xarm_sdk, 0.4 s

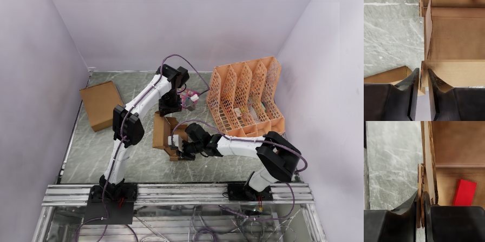R 159 15 43, -2 73 -69, 100 2 -1, 8. L 333 95 162, -3 0 -100, -100 -2 3, 15. Camera -186 43 943, 52 -4 -85, -1 -100 4
right.set_servo_cartesian([159.1, 15.3, 43.5, -179.1, -46.6, 90.6])
right.set_gripper_position(72)
left.set_servo_cartesian([333.1, 95.3, 161.7, 178.2, -0.1, -88.9])
left.set_gripper_position(144)

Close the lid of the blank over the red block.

right.set_gripper_position(0)
left.set_servo_cartesian([335.9, 88.3, 172.2, 179.6, -22.1, -89.3])
left.set_gripper_position(150)
